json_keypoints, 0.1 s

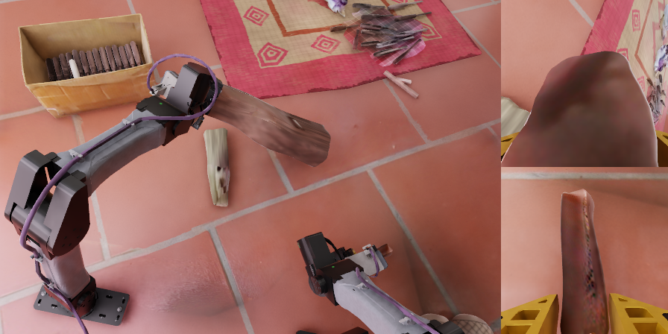R 209 -334 50, 44 -68 -58, -83 -55 2, 30. L 506 140 197, 78 -5 -63, 58 -33 74, 74. Camera 1 1 865, 45 -2 -89, 18 -98 11
{"right": {"points": [156.5, -252.0, 120.3, 229.9, -320.2, 49.8, 188.1, -347.9, 50.9]}, "left": {"points": [413.4, 145.9, 272.9, 533.8, 124.4, 232.1, 479.1, 155.9, 162.4]}}

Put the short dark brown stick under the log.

{"right": {"points": [158.4, -232.7, 118.6, 237.8, -292.1, 49.3, 215.2, -314.3, 49.5]}, "left": {"points": [413.3, 146.0, 273.1, 523.7, 130.0, 219.6, 489.0, 150.0, 175.4]}}
